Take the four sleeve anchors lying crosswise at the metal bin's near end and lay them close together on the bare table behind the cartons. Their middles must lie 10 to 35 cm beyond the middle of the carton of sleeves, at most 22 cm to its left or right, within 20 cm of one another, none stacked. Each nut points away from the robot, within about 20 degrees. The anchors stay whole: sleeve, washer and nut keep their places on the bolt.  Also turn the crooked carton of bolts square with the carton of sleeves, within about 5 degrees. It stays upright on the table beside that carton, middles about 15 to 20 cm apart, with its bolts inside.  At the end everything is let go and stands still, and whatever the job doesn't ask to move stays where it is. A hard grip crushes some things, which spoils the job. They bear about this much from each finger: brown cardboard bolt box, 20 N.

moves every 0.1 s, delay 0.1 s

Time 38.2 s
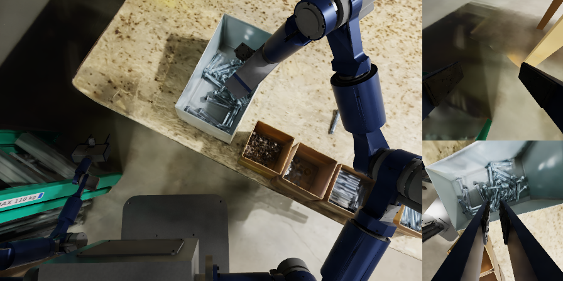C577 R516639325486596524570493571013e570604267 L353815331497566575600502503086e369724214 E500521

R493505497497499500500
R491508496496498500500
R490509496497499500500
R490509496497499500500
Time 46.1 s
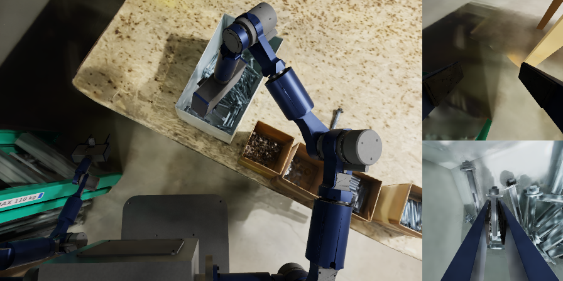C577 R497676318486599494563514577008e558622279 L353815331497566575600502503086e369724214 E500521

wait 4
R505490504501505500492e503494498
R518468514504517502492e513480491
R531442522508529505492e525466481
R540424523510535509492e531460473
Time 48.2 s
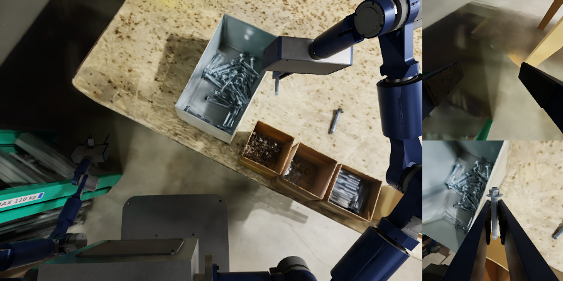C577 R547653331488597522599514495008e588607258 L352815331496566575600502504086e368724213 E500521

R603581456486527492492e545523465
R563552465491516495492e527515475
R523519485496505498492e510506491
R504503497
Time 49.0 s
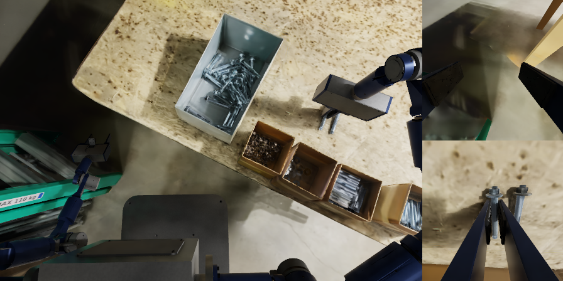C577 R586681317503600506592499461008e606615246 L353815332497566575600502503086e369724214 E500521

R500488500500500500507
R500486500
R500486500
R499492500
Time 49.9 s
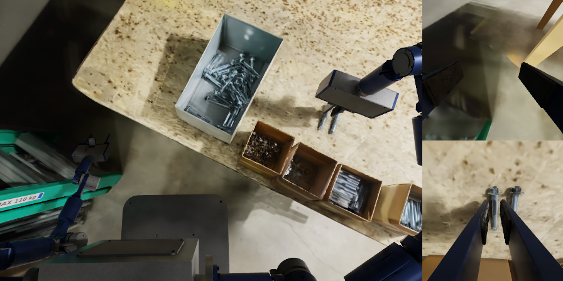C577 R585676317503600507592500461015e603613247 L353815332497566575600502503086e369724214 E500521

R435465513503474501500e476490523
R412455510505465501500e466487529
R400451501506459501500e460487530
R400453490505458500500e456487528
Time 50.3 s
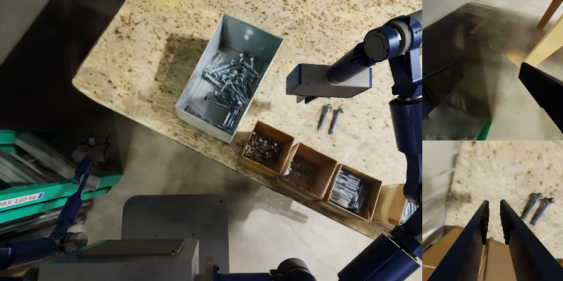C577 R555659320497599513600503504015e593609255 L354815332497566575600502503086e369724214 E500521

R412460482505462500500e458489524
R432469480504470500500e466492517
R459481486502481500500e478495510
R485494495500493500500e491498504
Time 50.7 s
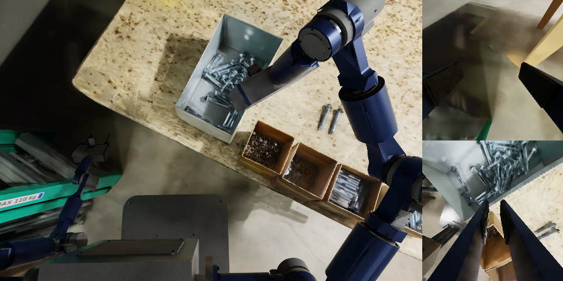C577 R521644313489598516585501553015e577605264 L353815331497566575600502503086e369724214 E500521

R498499499
hold
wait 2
R492508504499497500500e494505506
R471529510494488501500e478520522
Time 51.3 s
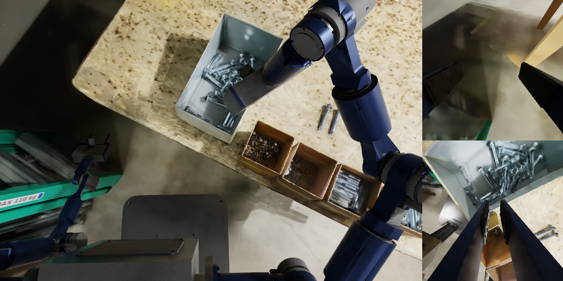C577 R518644312489598515582501557015e573606267 L353815331497566575600502503086e369724214 E500521

R449554512488480502500e459537535
R439569506485476504500e450549536
R442568497485478505500e454550528
R461546493490487504500e469534515
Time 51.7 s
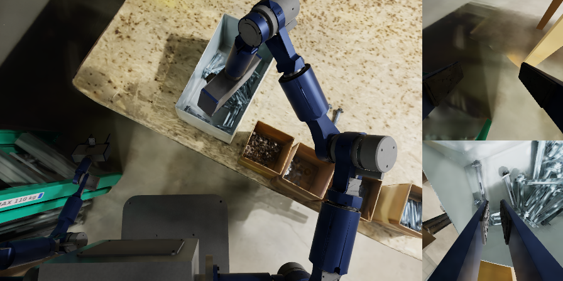C577 R499667315484598493562515577015e560620277 L353815332497566575600502503086e369724214 E500521

R484519495496495502500e489514505
R497503499
hold
hold
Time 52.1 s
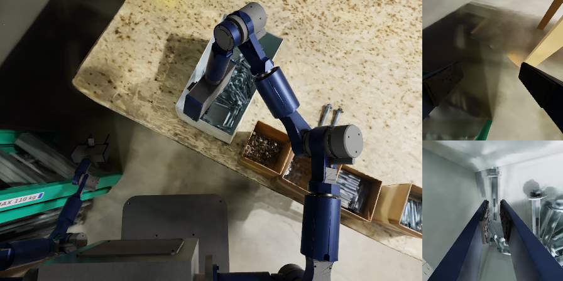C577 R490675314482597486554522581015e552628281 L353815331496566575600502503086e368724213 E500521

hold
R501502499
R501504498
R501504498
R501503499
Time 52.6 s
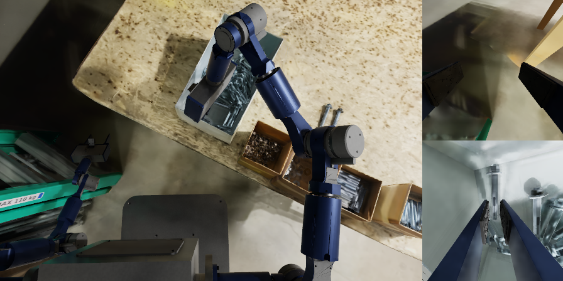C577 R490676313482597486554522581015e553628281 L353815331496566575600502503086e368724213 E500521

R500503500
R500504499
R500504499
R499504500
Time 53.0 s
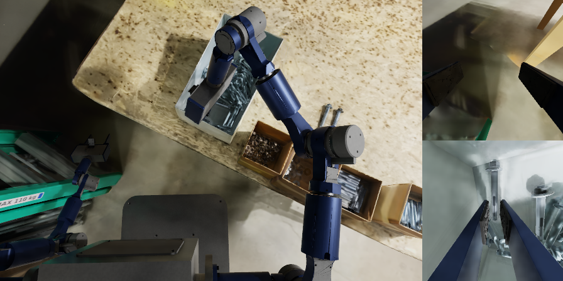C577 R491678313482597486554522581015e554630281 L353815331496566575600502503086e368724213 E500521

R499504500
R499504499
R499504499
R499504499
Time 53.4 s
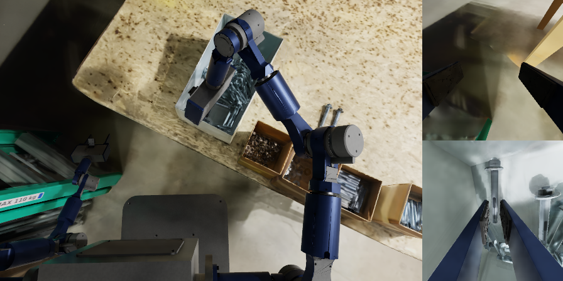C577 R490679313482597486554522581015e554631282 L353815331496566575600502503086e368724213 E500521

R499504499
R499504500
R500502500
hold
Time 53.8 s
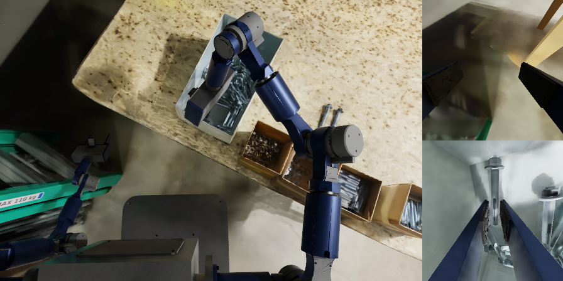C577 R490680312482597486554522581015e554632282 L353815331496566575600502503086e368724213 E500521

hold
hold
hold
R500501500500500500485
R500501500500500500485
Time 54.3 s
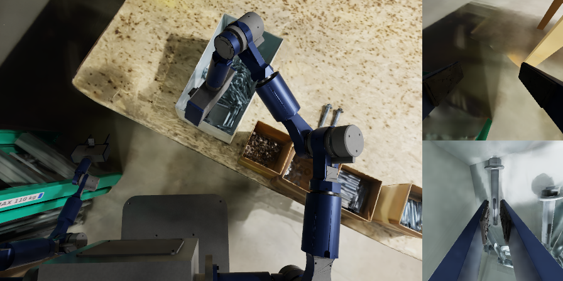C577 R490681313481597486554522581012e555632282 L353815331496566575600502503086e368724213 E500521

R500500500499500500491
R500500500499500500491
R500501500500500500492
R501495500
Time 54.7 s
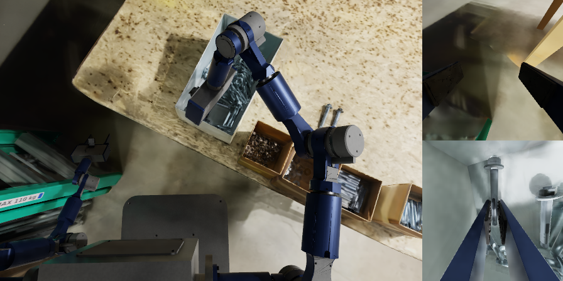C577 R490681313481597486554522581009e555631282 L353815331496566575600502503086e368724214 E500521

R503489501
R502487502
R502486502
R501492501
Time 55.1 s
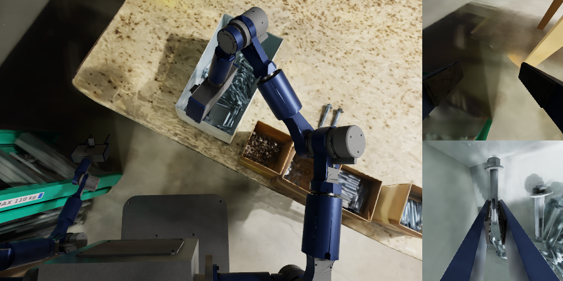C577 R491677313481597486555522581009e554630281 L353815331496566575600502503086e368724214 E500521

R500498500
hold
hold
R505494502501503499492e503494498
R517478507505509497492e512481494
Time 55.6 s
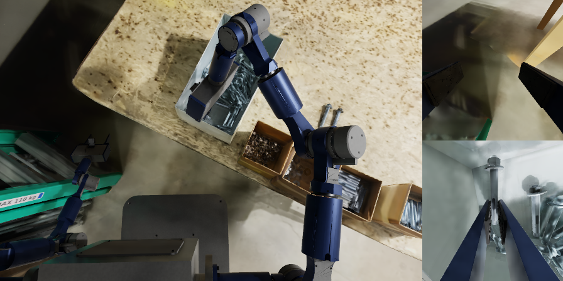C577 R491676314481597486555522581009e555627281 L353815331496566575600502503086e368724214 E500521

R532459510510515495492e523466486
R544445509512521495492e531456478
R550438505514524496492e535453470
R550438499514524497492e535456465
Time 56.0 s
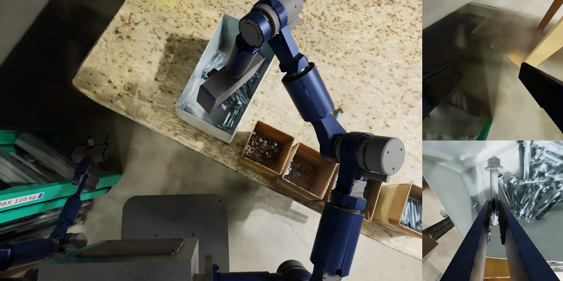C577 R505657318486599505575507566009e564614274 L352815331496566575600502504086e368724213 E500521

R545445493512523499492e531463464
R536458490509519501492e526473468
R523474493506511501492e516484479
R508489498502504500492e506494492
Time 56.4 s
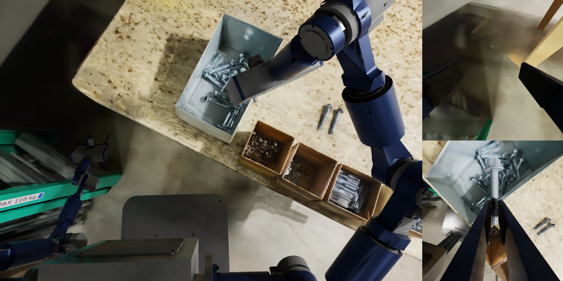C577 R523636315492597524591498540009e576600262 L352815331496566575600502503086e368724213 E500521

R501498499
hold
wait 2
R511508504499505501492e508504498
R540532513497518502492e525512494
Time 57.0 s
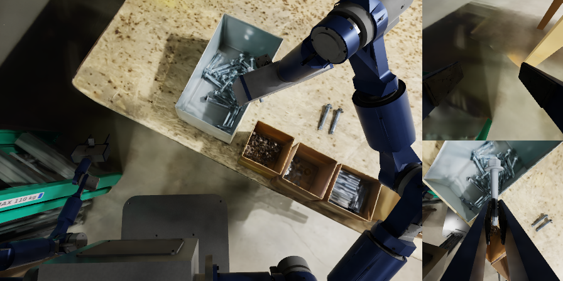C577 R525636315493597524593498537009e579599259 L353815331496566575600502503086e368724213 E500521

R572559516493532502492e542522487
R592580507490540502492e549528480
R595588492489542501492e549529474
R580578480490535501492e539525474
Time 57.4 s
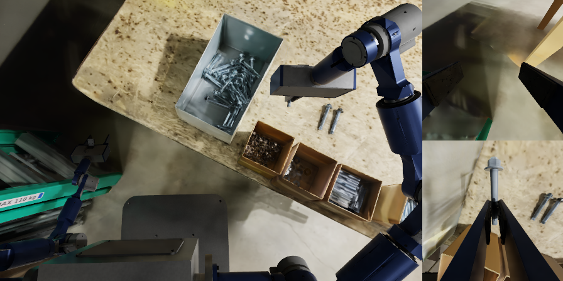C577 R556663320500599515599501488009e594607254 L352815331496566575600502504086e368724213 E500521

R549550482493521500492e524516482
R519519492497508500492e508506493
R503503498
hold
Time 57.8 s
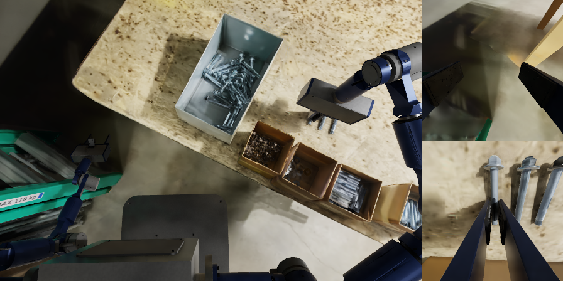C577 R575681314503600506592499461009e604614247 L353815331496566575600502503086e368724214 E500521

hold
hold
R500494500500500500519
R499488500500500500519
R499485501500500500507
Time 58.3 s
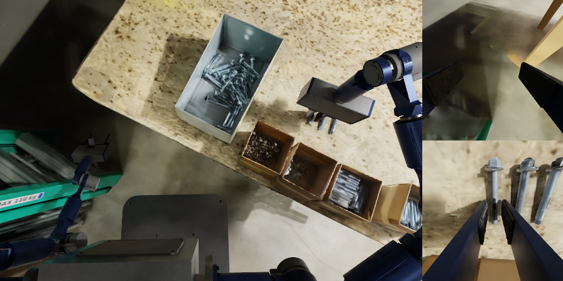C577 R575680314503600507592500461023e604614247 L353815331496566575600502503086e369724214 E500521

R500486500
R500493500
hold
hold
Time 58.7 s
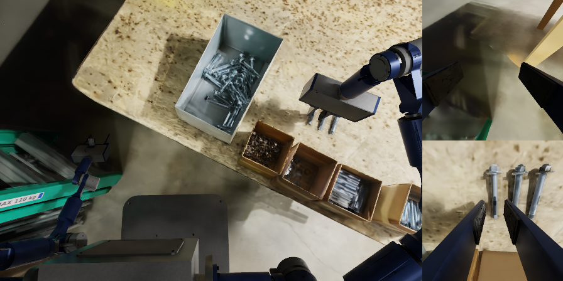C577 R575676314503600506592500460027e603612247 L353815331496566575600502503086e369724214 E500521

hold
R496496503501497500500e499499501
R486488510504491501500e496498504
R474478519507484502500e492496508
R462468525510477502500e487494512
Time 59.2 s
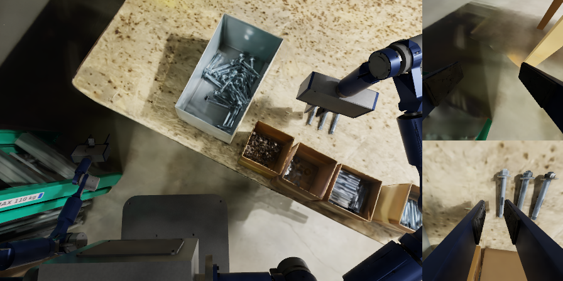C577 R570672317501599510595502470027e602611249 L353815331496566575600502503086e369724214 E500521

R452459527513473501500e484493514
R446454526514470501500e481493516
R442451523515469501500e480492516
R443452517515470501500e480493514
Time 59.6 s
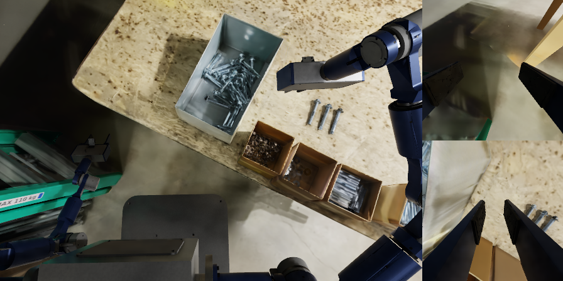C577 R549653327490596528599506514027e595609254 L353815331496566575600502503086e369724214 E500521

R448455511514472500500e481493512
R455460507512477500500e483494511
R465470504509483500500e486495508
R479482502506490500500e492497504
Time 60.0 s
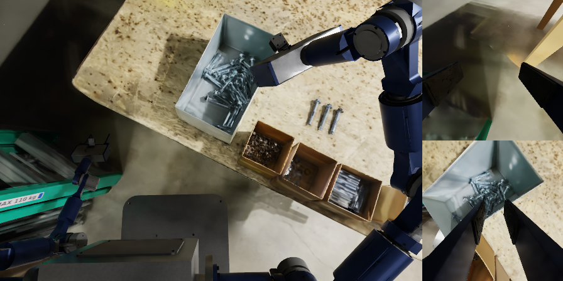C577 R528635332476589540586500552027e588606259 L353815331496566575600502503086e369724214 E500521

R493493500502497500500e498499501
hold
hold
hold
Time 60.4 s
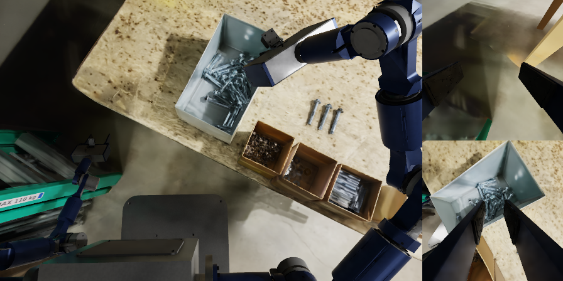C577 R524632332474587541583498556027e585606261 L353815331496566575600502503086e369724214 E500521

hold
R494508502499496498500e497504505
R477531504497486495500e487514518
R458557503495475492500e477527531
R446572498493469492500e468538537
R443575491492468494500e465543535
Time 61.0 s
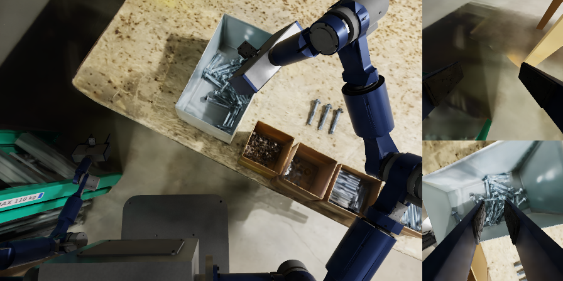C577 R512649332473592529564495577027e579613268 L353815332497566575600502503086e369724214 E500521

R450565486493472497500e469540526
R468542488495482499500e481527515
R487516495498493500500e491510506
R498502499
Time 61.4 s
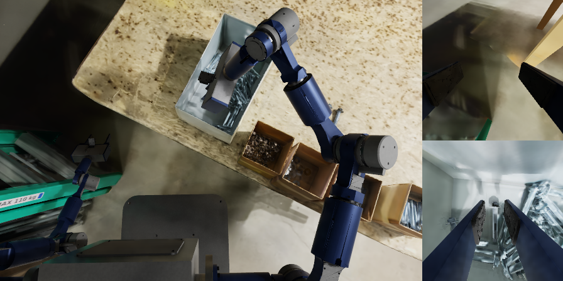C577 R494672327470595511533500594027e568627278 L353815331496566575600502503086e369724214 E500521

hold
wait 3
R499504501
R498508502
R498509502500501500500
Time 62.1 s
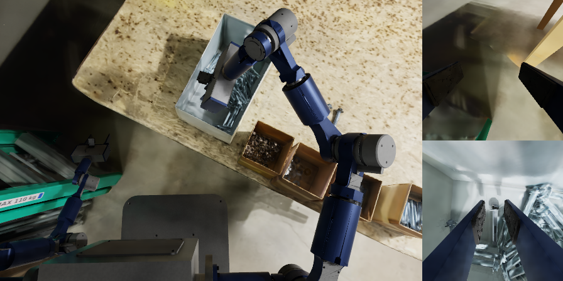C577 R493673328469594511533500594027e567628278 L353815331496566575600502503086e368724214 E500521

R498507501
R499506500
R500506500
R500506500
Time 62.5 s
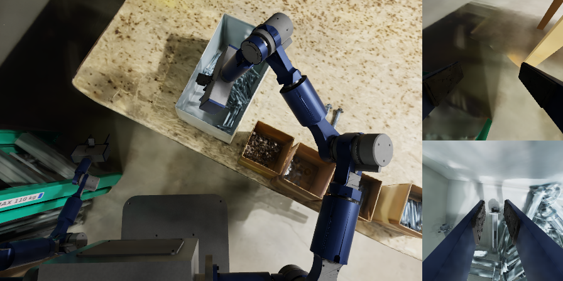C577 R493676328469594511533499594027e567630279 L353815331496566575600502503086e368724214 E500521

R500505500
R500503500
R500503499
R499503498499500500500
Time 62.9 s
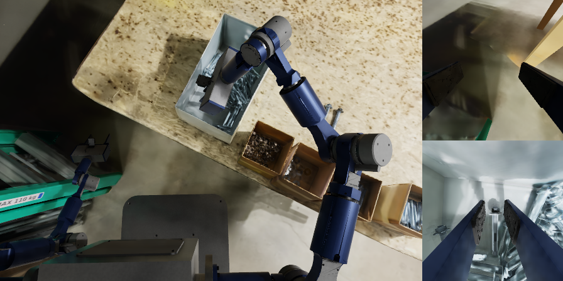C577 R493678328469594511533499594027e568631279 L353815331496566575600502503086e368724214 E500521

R500502499
R499501498499499500500
R499501496498498500500
R498500495
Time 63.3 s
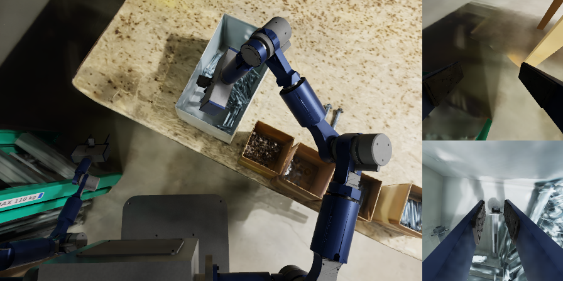C577 R493679328469595510533501594027e568632279 L353815331496566575600502503086e368724214 E500521

R498500496499498501500
R499500497
R499500497498499501500
R499500496497498501500
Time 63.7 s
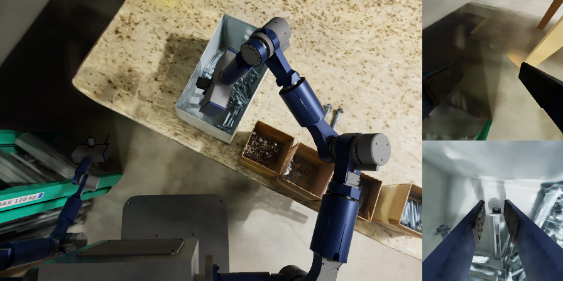C577 R492679327468594508531503595027e568632279 L353815331496566575600502503086e368724214 E500521

R498500496497497501500
R498499496497498501500
R499499497
hold
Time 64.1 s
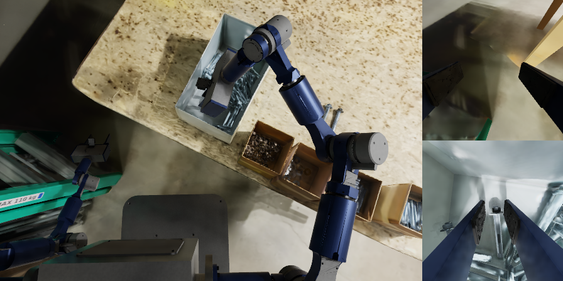C577 R492679325467594503528507596027e567632279 L353815331496566575600502503086e368724214 E500521

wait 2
R503500499500498497500
R506501499500497494500
R506501499499497494500
R506500499499498495500
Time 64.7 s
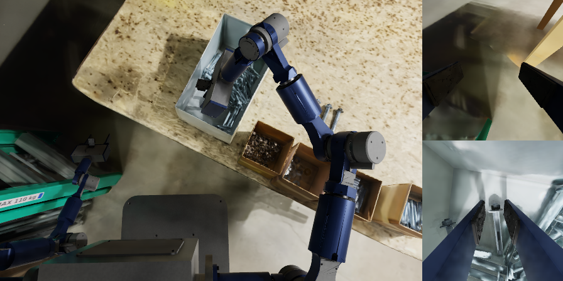C577 R493680324471596501525506596027e565631280 L353815331496566575600502503086e368724214 E500521

R505500499500499496500
R504500499500498497500
R504500499499498497500
R504500499499498496500
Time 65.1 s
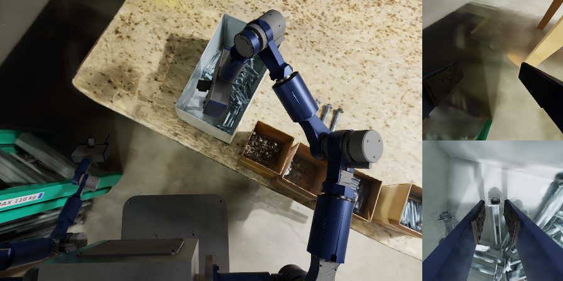C577 R495680324477597500523506597027e562629280 L353815331496566575600502503086e368724214 E500521

R504500499500498496500
R504500499500498496500
R505500499500498496500
R504500499500499497500
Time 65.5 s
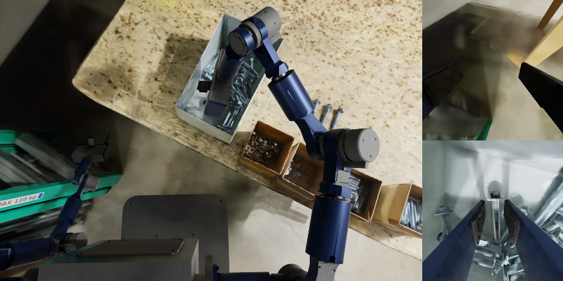C577 R497680323483599499521505598027e560628280 L353815331496566575600502503086e368724214 E500521

R503502500
R502503500499499498500
R502504500
R501503499
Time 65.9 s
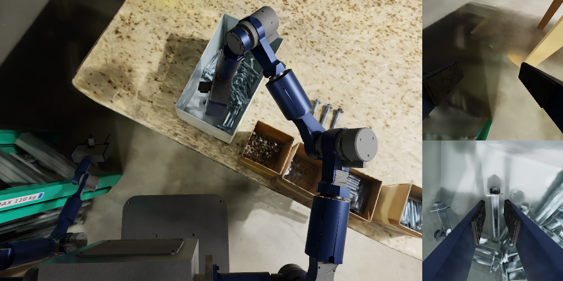C577 R498681323486599498520505598027e559627280 L353815331496566575600502503086e368724214 E500521

hold
hold
hold
hold
R500500500500499499473
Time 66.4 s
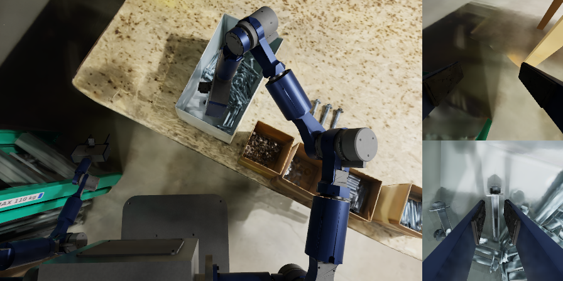C577 R498681323486599498519504598027e559627280 L353815331496566575600502503086e368724214 E500521

R500500500500500499473
R501500498499500499492
R500499501500500500492
R500500500500500500492
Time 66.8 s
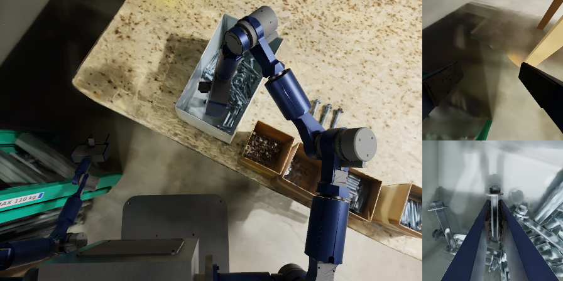C577 R499681324487599498519504598008e558627280 L353815331496566575600502503086e368724214 E500521

R501494500
R502487501
R502486500
R501486500
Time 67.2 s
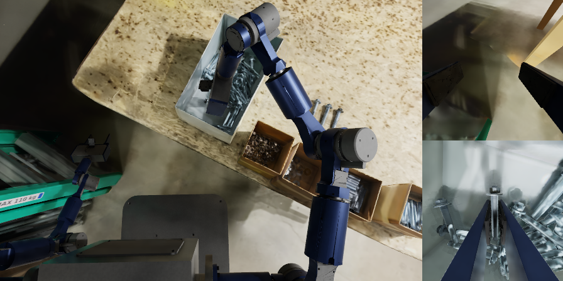C577 R499678324487599497519505598008e557625280 L353815331496566575600502503086e368724214 E500521

R501492500
R500498500
hold
hold
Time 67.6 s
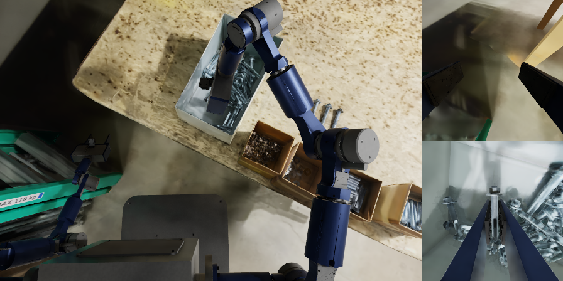C577 R500676324487599498519505598008e557623279 L353815331496566575600502503086e368724214 E500521

R503492503502503500492e503495498
R511472511507510500492e510482493
R520448518512519502492e517468485
R528427519516526504492e524459477
R533415516518528506492e526455470
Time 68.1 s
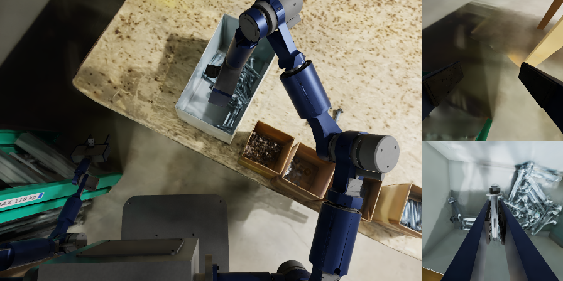C577 R505660329486598512539494592008e562614275 L352815331496566575600502503086e368724213 E500521

R532414509518528509492e526457466
R530419502516526510492e525464465
R524436497513519509492e519474470
R515461496508511506492e513485481
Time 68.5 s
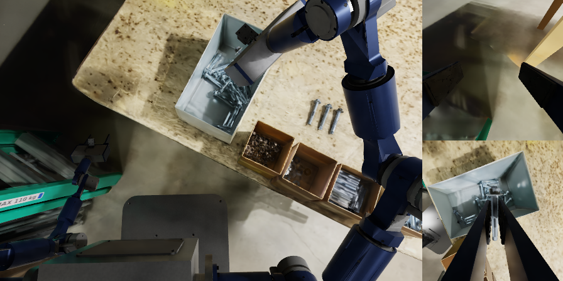C577 R518626332484590541573482566008e572598263 L352815331496566575600502503086e368724213 E500521

R506485498503504502492e505494492
R501497500
hold
hold
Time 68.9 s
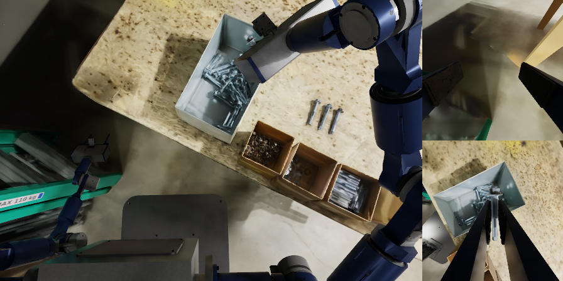C577 R521619331484587547578482559008e575595258 L353815331496566575600502503086e368724214 E500521

hold
R503504501499502501492e503501500
R512514504497507502492e508505500
R524528507494514503492e513509501
R535542507491521504492e518513500
R544553505490526505492e523516499
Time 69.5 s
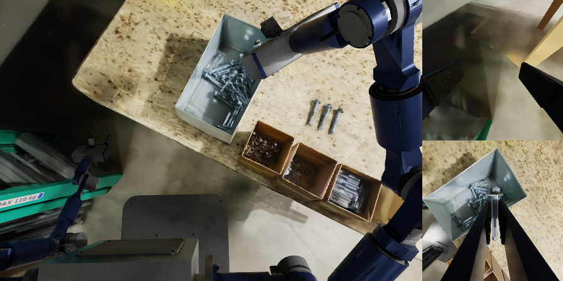C577 R528627333488589543588488547008e579598258 L353815331496566575600502503086e368724214 E500521

R548560501489528505492e525519497
R551565496487530505492e525519496
R551566490487531504492e524519495
R548564484488529503492e523519493
